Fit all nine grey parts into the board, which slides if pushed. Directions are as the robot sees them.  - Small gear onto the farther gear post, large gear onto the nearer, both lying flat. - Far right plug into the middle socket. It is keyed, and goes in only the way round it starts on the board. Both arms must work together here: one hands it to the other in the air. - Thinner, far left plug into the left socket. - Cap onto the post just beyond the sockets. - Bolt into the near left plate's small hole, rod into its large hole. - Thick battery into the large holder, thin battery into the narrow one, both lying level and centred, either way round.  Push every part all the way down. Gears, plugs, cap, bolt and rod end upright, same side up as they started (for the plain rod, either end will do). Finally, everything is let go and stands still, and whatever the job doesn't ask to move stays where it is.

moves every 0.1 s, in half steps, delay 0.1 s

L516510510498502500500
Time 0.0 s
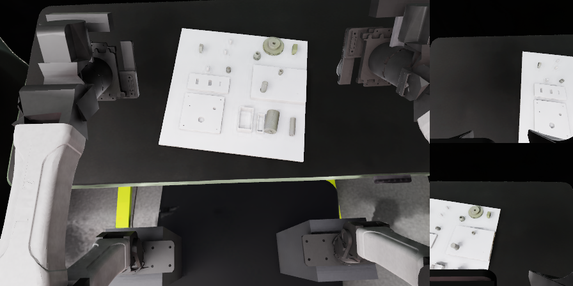C570 R572638341497566575600499505074 L448638333499567575600501501075

L530518522
L549534535494506501500
L560552541487508501500
L548548532487504501500
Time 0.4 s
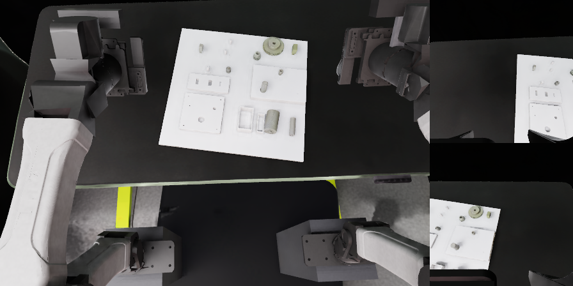C570 R572638341497566575600499505074 L455641337502567574600500497075

L547546534487506503500
L550540539489506503500
L561548546486510505500
L542542529489506503500
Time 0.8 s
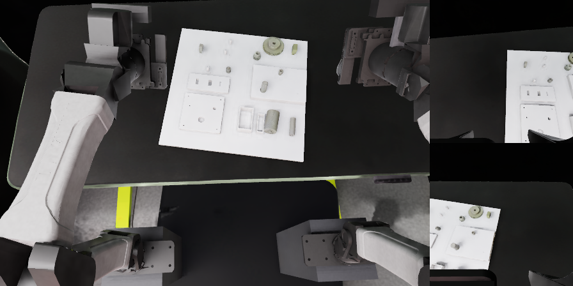C570 R572638341497566575600499505074 L463646343506571570600501491075

L542542529488508505500
L549540535486510505500
L563550544484514506500
L547548528485510504500
